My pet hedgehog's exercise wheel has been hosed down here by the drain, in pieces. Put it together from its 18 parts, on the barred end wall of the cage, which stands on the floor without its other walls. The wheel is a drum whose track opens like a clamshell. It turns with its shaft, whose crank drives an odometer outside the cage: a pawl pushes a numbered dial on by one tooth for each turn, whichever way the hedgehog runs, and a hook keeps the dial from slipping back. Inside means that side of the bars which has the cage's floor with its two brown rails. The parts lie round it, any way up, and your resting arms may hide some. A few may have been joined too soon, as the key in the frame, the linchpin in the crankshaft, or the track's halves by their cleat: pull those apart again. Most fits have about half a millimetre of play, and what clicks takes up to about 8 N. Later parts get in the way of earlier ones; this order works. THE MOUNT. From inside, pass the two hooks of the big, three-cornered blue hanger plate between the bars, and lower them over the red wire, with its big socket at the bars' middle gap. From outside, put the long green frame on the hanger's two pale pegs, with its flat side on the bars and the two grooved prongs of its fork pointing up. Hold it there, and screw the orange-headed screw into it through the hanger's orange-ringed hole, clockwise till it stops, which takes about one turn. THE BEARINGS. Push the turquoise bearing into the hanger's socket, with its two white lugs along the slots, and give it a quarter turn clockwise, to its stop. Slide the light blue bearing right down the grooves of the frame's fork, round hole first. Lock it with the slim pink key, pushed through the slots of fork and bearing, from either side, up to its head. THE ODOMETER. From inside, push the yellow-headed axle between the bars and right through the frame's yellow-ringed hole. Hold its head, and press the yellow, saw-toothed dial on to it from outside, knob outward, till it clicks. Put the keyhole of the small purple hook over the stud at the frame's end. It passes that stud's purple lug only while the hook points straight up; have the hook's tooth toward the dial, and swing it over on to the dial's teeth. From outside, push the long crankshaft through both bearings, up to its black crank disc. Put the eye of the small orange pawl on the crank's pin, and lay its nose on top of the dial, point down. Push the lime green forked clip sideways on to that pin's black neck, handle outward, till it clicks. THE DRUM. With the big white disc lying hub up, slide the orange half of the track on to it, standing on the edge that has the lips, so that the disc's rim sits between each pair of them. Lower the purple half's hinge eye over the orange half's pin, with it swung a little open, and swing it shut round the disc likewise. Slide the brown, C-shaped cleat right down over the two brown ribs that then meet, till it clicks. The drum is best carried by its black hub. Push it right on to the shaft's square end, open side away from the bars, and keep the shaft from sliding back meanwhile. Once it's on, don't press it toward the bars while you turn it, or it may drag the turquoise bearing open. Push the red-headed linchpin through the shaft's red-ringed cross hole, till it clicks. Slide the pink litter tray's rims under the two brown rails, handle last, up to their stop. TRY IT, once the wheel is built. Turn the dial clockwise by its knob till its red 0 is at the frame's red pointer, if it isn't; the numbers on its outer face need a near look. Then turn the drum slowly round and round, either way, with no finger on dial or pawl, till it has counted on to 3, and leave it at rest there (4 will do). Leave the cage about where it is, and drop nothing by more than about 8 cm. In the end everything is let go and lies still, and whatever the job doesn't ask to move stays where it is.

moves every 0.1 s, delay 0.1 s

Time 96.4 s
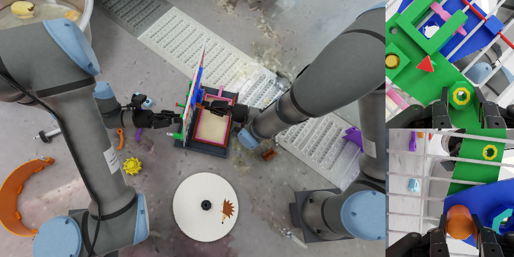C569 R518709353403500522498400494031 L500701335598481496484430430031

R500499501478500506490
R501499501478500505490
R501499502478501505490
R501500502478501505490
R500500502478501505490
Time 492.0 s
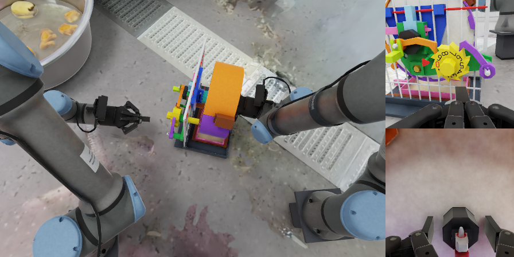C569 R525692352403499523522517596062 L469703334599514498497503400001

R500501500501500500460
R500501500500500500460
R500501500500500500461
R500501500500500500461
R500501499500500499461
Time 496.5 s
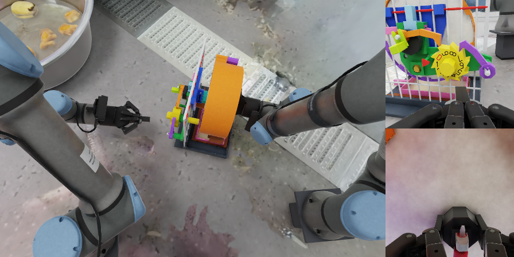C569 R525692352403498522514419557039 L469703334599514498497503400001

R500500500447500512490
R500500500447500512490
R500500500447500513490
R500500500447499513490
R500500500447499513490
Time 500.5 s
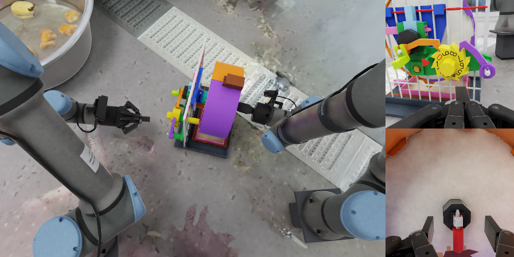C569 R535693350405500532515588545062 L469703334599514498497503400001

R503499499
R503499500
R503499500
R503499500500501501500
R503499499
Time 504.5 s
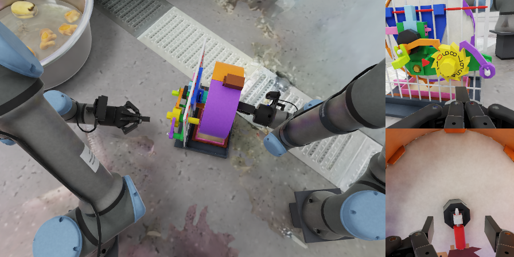C569 R537693349406499533518582554062 L469703334599514498497503400001

R500499501562501477500
R500499501561501478500
R500499501561501478500
R500499500561501478500
R501500500561501477500
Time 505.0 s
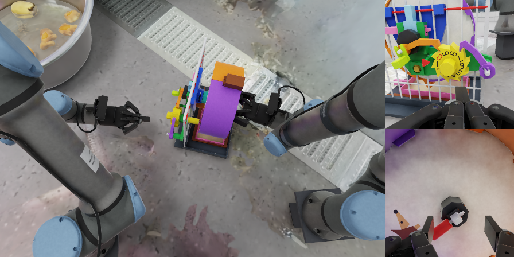C569 R537692349406498534534493594062 L469703334599514498497503400001

R500500500561501477500
R500499500561501477500
R500499500561501478500
R500500500561501477500
R500500501561500477500
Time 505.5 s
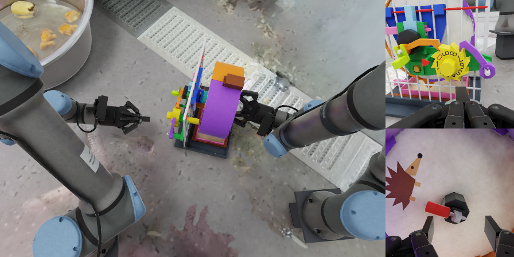C569 R537692349406499534517411543062 L469703334599514498497503400001

R500501500561501477500
R500499501561500478500
R500499500562501478500
R500500501539500485500
R500501500517500494500
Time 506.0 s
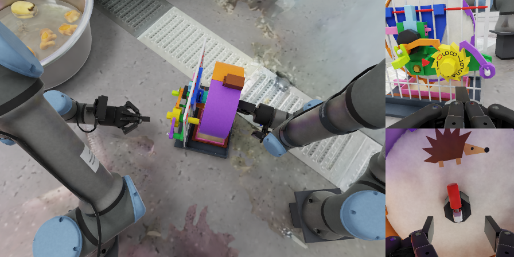C569 R537692349406499533485413454062 L469703334599514498497503400001

hold
hold
hold
hold
R496500501500498500500
R491500502499495500500
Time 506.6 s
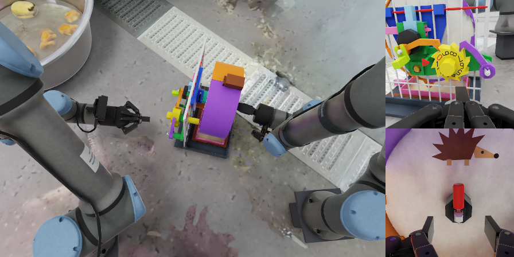C569 R537693349405499533485412454062 L469703334599514498497503400001

R489500503499494500500
R490500502499495500500
R491500502500495500500
R490500502499495500500
R492500502499496500500
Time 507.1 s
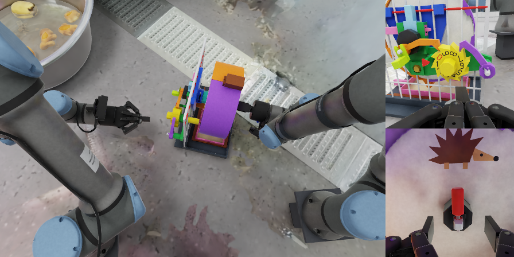C569 R532692350403499524489412454062 L469703334599514498497503400001

R493500501
R494500501
R493501502
R494501502
R494500502
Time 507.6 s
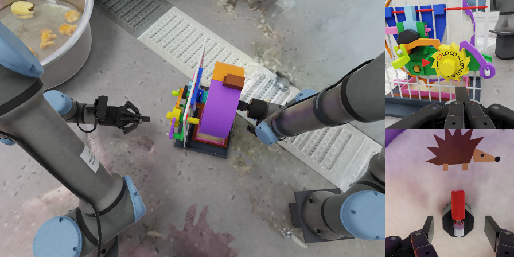C569 R530693350403499523490412454062 L469703334599514498497503400001

R495500501
R495500501
R496500501
R496500501
R497500501
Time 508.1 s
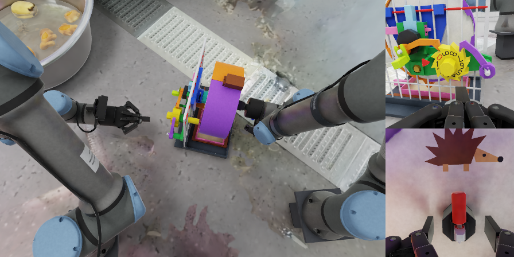C569 R528693351403499523490412454062 L469703334599514498497503400001

R497500501
R497500501
R497500501
R497500501
R497500501
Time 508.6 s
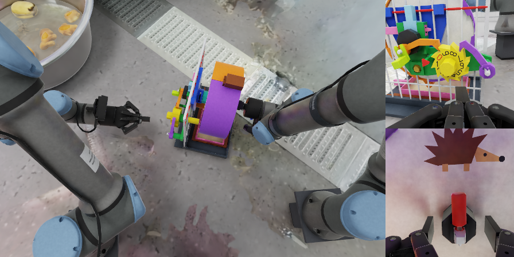C569 R527692351403499523490412454062 L469703334599514498497503400001

R496500501
R496500501
R496500501
R497500501
R498501501
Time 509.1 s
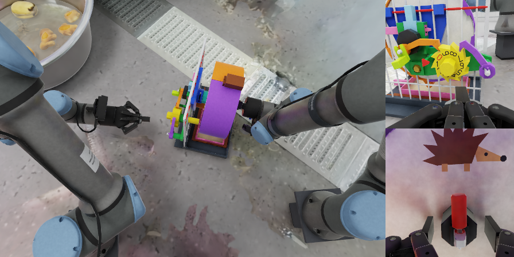C569 R525692351403499523490412454062 L469703334599514498497503400001

hold
hold
R499499500500500500460
R499499500500500500460
R499500500500500500460
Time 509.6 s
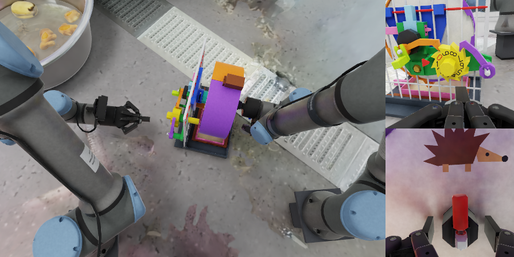C569 R525693351403500523490411455047 L469703334599514498497503400001

R500499500501500501460
R500499500501500501461
R500499500500500500461
R499500500500500500461
R499500500
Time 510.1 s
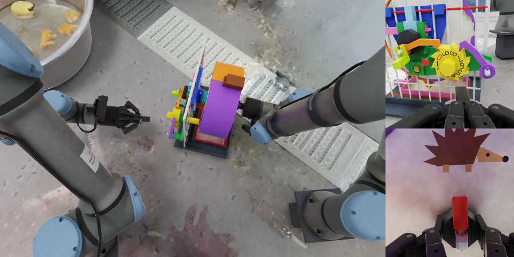C569 R525693351403500523490411455039 L469703334599514498497503400001

R500499500
R500499500
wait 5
R500500500480499505490
R500500500461499509490
R500500500446499513490
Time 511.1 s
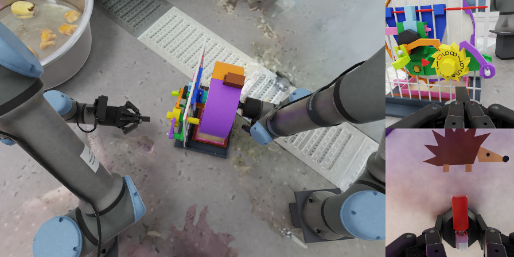C569 R525693351403499522495404474039 L469703334599514498497503400001

R499500500446499513490
R500499500446499513490
R500499500446499513490
R500500500446499513490
R500500500445500513490
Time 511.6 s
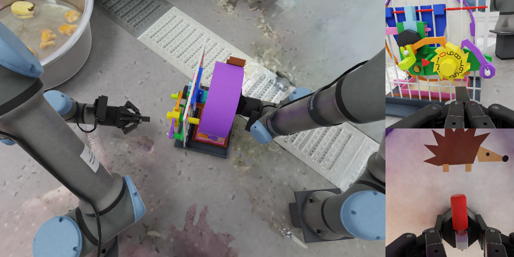C569 R525692352402499522513418555039 L469703334599514498497503400001

R500500500446500513490
R500500500446500513490
R500500500446499513490
R500500500445499513490
R500500500446499513490
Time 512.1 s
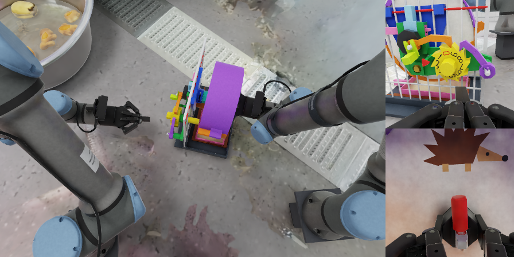C569 R525692352402499522522491597039 L469703334599514498497503400001

R500500500446500513490
R500500500446500513490
R500500500445500513490
R500500500445499513490
R500500500446499513490
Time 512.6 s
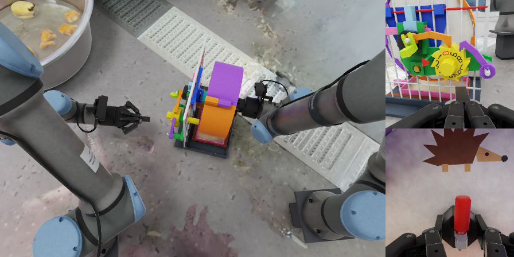C569 R525693352403499523515571569039 L469703334599514498497503400001

R500500500446499513490
R500501500446500513490
R500501500446500513490
R500501500446500513490
R500501499446499513490
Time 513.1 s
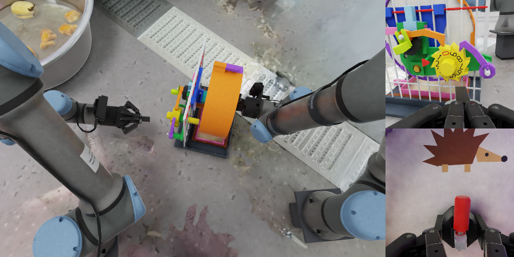C569 R525693352403499523497600491039 L469703334599514498497503400001

R500501499446499513490
R500501499446499513490
R500500500445500513490
R500501500445500513490
R500501499445499513490
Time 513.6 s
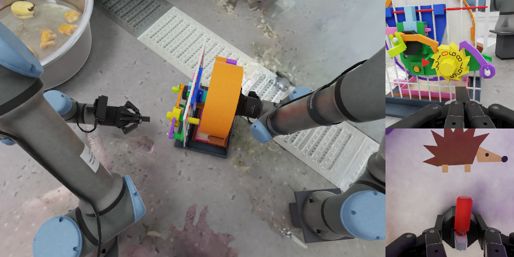C569 R525693352403500523481557420039 L469703334599514498497503400001

R500500499446499513490
R500500499446499513490
R500501500446500513490
R500500500446500513490
R500500499446499513490
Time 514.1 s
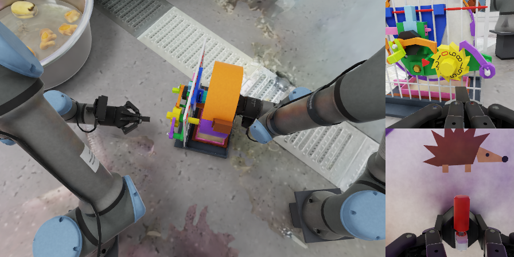C569 R525693352403499523478473406039 L469703334599514498497503400001

R500500499446499513490
R500500499446499514490
R500500500446500513490
R500500499446499513490
R500500499446499513490
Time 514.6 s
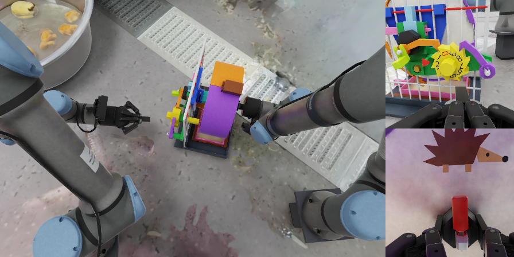C569 R525693351403499522492409460039 L469703334599514498497503400001

R500500500446499513490
R500500500446500513490
R500500500445499513490
R500500500446500513490
R500500500446499513490
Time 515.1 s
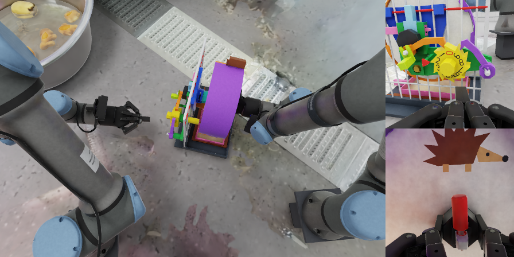C569 R525692352402499522511410543039 L469703334599514498497503400001

R500500500446500513490
R500500500446499513490
R500500500445500513490
R500500500446499513490
R500500500445500513490
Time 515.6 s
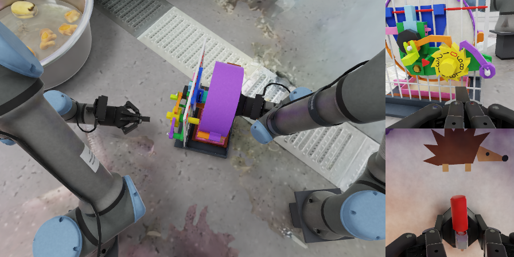C569 R525692352403499523522476595039 L469703334599514498497503400001

R500500500446499513490
R500500500445500513490
R500500500446499513490
R500500500446500513490
R500500500446499513490
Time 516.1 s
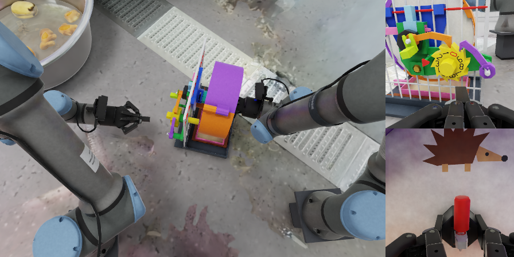C569 R525692352403499522518559579039 L469703334599514498497503400001

R500500500446500513490
R500501499446499513490
R500501499446500513490
R500501499446499513490
R500500500446500513490
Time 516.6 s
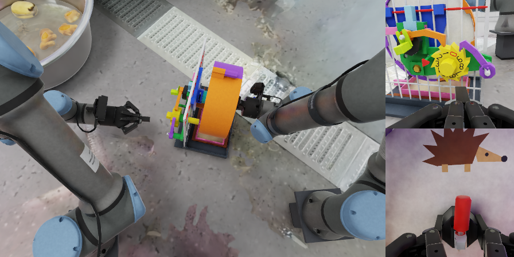C569 R525693352403499523501600506039 L469703334599514498497503400001

R500500500465499509490
R500501500484500504490
hold
hold
hold
